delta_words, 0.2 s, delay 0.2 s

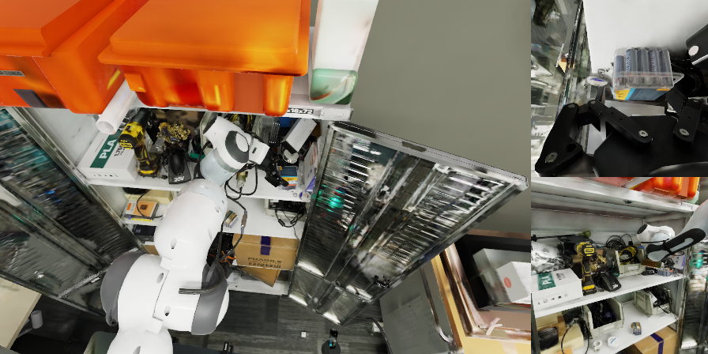R 79 754 599, 70 71 1, -4 3 100, 88. Camera 1122, 0 79 62, 100 0 0

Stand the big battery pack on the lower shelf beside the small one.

R right 8 down 17 away 2 tipaway 2 open 1
